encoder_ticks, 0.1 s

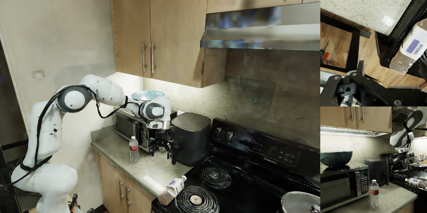R joints 30 16 -44 -110 -1 108 146, 520 -142 219, -28 -16 -95, 39 -92 5, 88. Camera -125 -718 852, 70 62 -35, 67 -75 0
2394,2234,1551,800,2033,3281,3704,88

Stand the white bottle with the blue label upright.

2340,2299,1543,845,2091,3294,3714,88
